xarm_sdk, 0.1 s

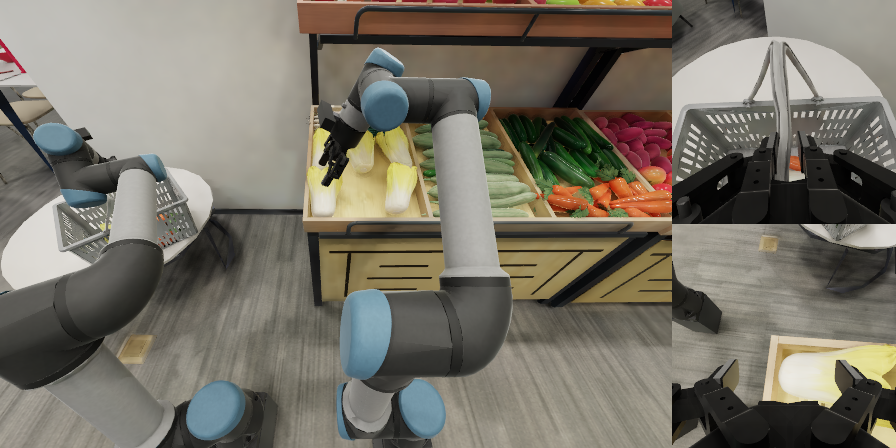R 471 -4 425, -3 45 -89, 99 12 2, 85. L 609 743 319, 54 45 -72, 64 -77 0, 17. Camera -102 -26 827, 69 -2 -72, -1 -100 2
right.set_servo_cartesian([471.2, -3.9, 424.7, 178.5, -27.0, 97.4])
right.set_gripper_position(848)
left.set_servo_cartesian([608.6, 743.4, 318.7, 179.9, -44.2, 39.9])
left.set_gripper_position(174)

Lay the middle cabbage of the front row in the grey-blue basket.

right.set_servo_cartesian([471.1, -3.8, 424.7, 178.5, -27.0, 97.4])
right.set_gripper_position(850)
left.set_servo_cartesian([608.5, 743.4, 318.9, 180.0, -44.0, 39.8])
left.set_gripper_position(1)
